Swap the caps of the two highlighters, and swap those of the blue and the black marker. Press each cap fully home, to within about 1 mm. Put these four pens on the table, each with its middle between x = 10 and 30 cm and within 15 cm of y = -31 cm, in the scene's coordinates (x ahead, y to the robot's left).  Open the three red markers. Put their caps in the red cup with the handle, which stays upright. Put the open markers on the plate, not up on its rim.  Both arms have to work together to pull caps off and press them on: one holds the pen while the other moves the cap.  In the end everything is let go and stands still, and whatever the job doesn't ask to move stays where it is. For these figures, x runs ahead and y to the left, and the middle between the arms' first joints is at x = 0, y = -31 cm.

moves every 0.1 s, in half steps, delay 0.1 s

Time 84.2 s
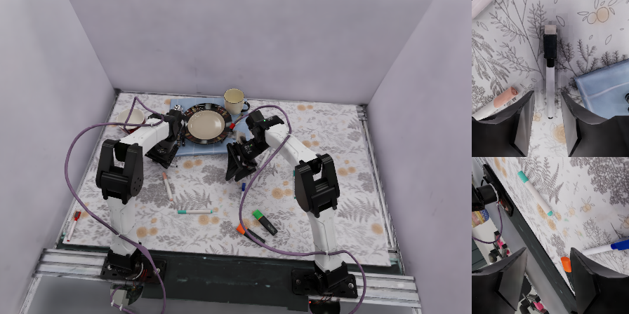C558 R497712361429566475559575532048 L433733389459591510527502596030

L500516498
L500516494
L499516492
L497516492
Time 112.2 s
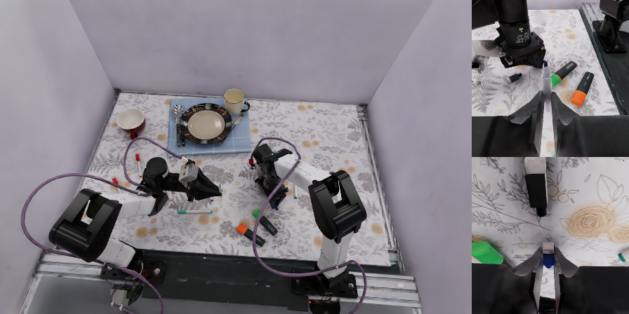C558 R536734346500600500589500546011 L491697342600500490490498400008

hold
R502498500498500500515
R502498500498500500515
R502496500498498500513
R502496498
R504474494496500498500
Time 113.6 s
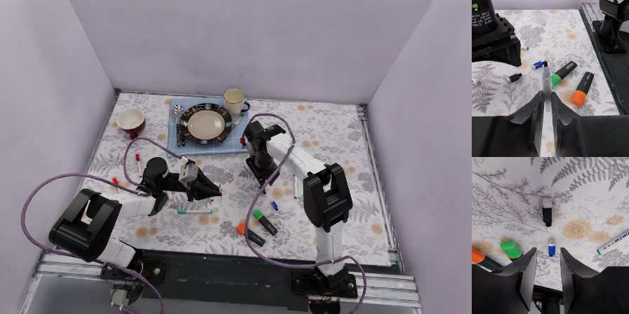C558 R527726360501600499588500547029 L491697342600500490490498400008

R485520517
R489500511
R489494511
R491494511
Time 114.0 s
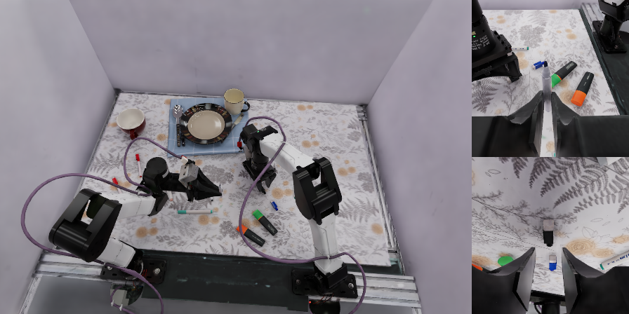C558 R527729361502600497588500547029 L490697342600500490490498400008

R491494509
R493494509
R492494507
R494496504
R496498502
hold
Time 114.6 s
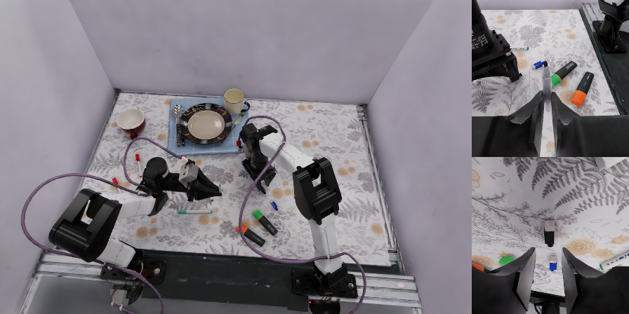C558 R526729362501600498588500548029 L490697342600500490490498400008

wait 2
R500518500500498500500
R504538498
R504546498
R507552491
R507540491
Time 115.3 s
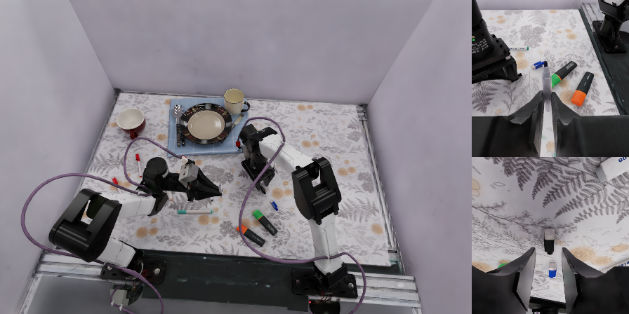C558 R526733363501600500587500549029 L490697342600500490490498400008

R507528491
R507518489
R507514487
R509514485494500496500
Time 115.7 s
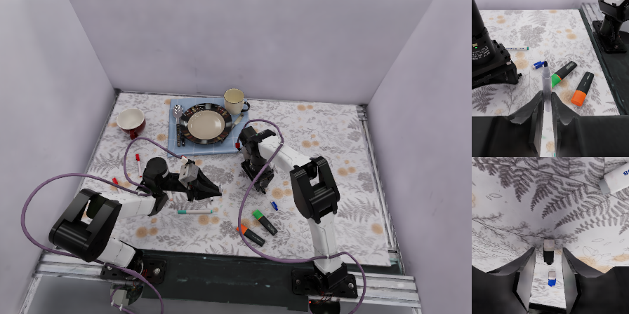C558 R525734363500600501587500549029 L490697342600500490490498400008

R509514485494500496500
R509512487494500496500
R507508489
R505506492
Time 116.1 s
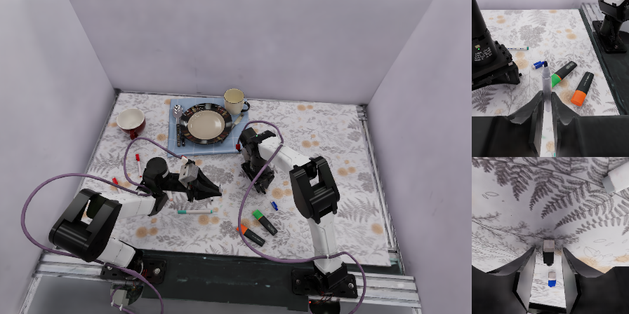C558 R526735363501600499587500549029 L490697342600501490490498400008

R505506492
R506506494
R505506492
R506506494
R506506494
R505506492
R505506492
R504506494
R504506494
R504506494498500498471
R504506496498500500471
R502506496498500500482
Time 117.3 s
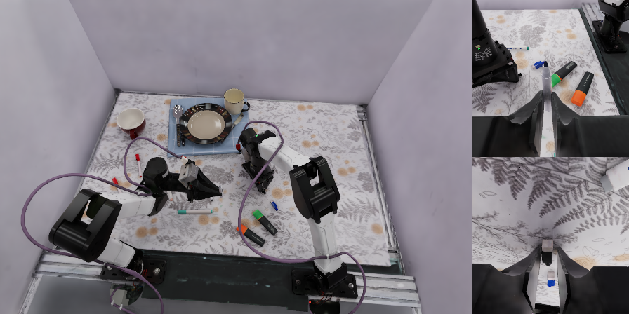C558 R526735362502600499587499549010 L490697342600501490490498400008

R502506496498500500490
R502506496498500500490
R502504496498500500490
R502480496 L530500500500498500492
R502456496 L558500502500496500492
R486422499514486523490 L570500501
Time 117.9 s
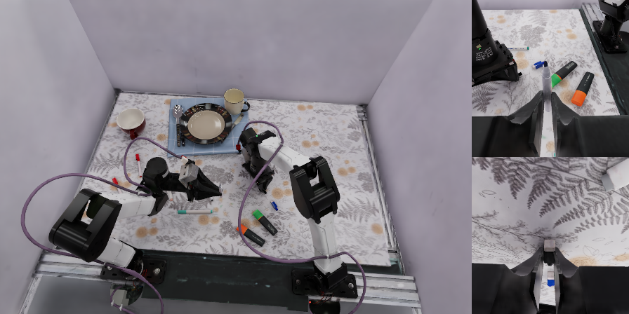C558 R527735362502600499587499549010 L492698341600501491491498400008

R470388504528472548490 L572496500502500498492
R456362505545464567490 L553486512504498496492
R447342510556462580490 L539482515506496496492
R443348514561462584490 L527480514508498495492
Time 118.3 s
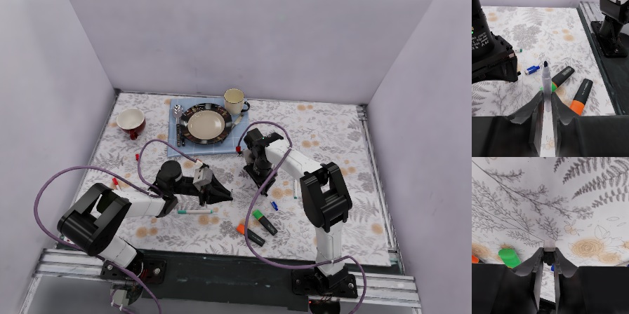C558 R525723356483598505579511561010 L500700339599503490490495401008

R442362508558462582490 L521478510508498493492
R442372500556460582490 L517478511508500493492
R440368497556460582490 L515480509506500496492
R437358495559458584490 L515480507506502496492
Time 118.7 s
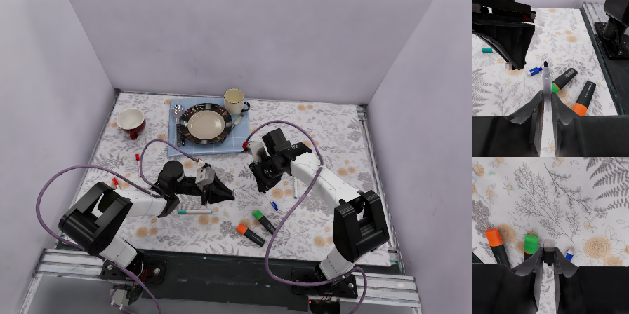C558 R520709351445582518561523576010 L501700340600503491491495400008

R437350493563458585490 L515478507508502495492
R439346489565456583490 L512482505506502496492
R443346484567456583490 L506490504
R443340484568458581490 L502498502
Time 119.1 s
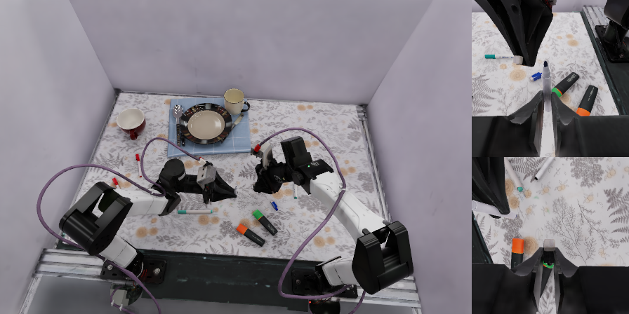C558 R515698347421558522542524587010 L503698341600501490490498400008

R444338482570458581490
R448348480564464575490
R452356478560466572490
R454380475548472556490
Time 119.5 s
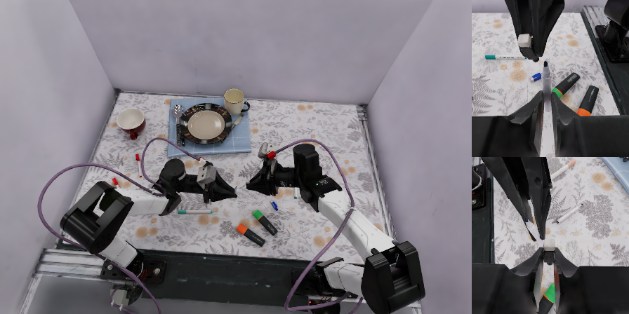C558 R508687344404522518521514597010 L503698341600501490490498400008

R456396475542474547490
R458414479533480534490
R461436483526486524490
R473450490519490517490
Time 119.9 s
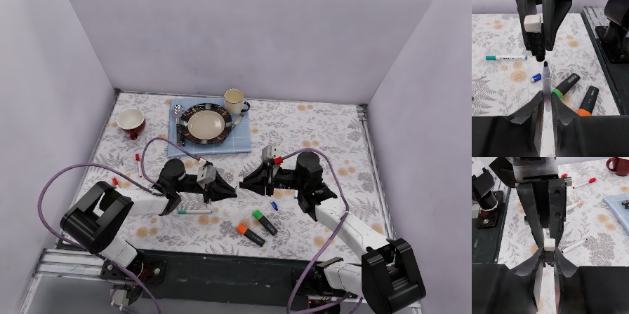C558 R503681342401508512513508599010 L503697341600501490490498400008

R486454495515496511490
R492454499515498509490
R492454499515498509490
R492454499515498509490
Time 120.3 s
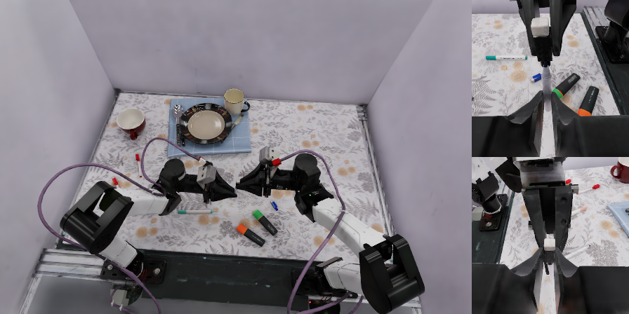C558 R502681341401506511512507599010 L503697341600501491491498400008

R492454499515498509490
R492456499515498509490
R494460500513498507490
R494464498513498507490
R498474502508500503490
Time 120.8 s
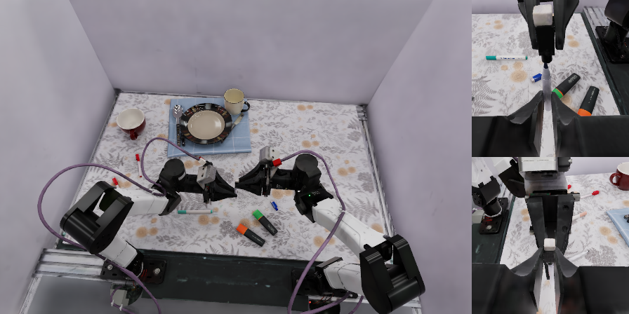C558 R500676341400502510510502599010 L503697341600501491491498400008

R504488504
R506502504
R506510504
R504512504
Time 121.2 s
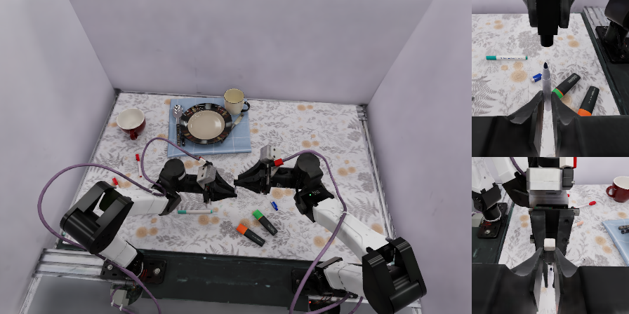C558 R500674341400501510510500600010 L503697341600501491491498400008

R504512504
R502512502
R502510502
R502508502
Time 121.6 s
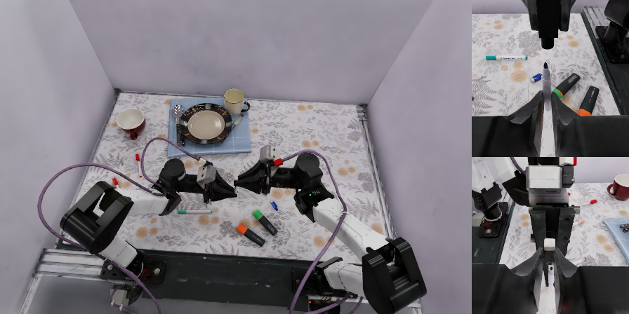C558 R500675340400502510510501600010 L503697341600501491491498400008

R502506502
R502504502
R502502502
hold
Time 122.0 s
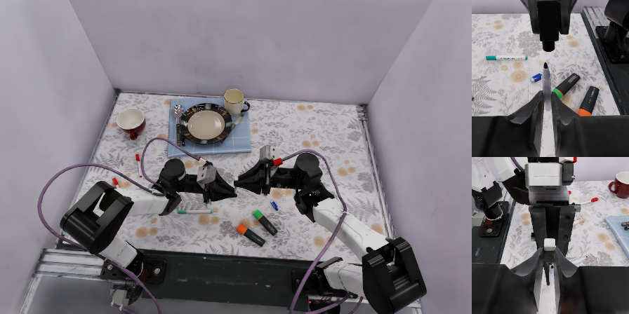C558 R500675341401502510510502599010 L503697341600501490490498400008

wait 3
L502496500
L504490498
L504492498
L502494498
L498494500
L498494502
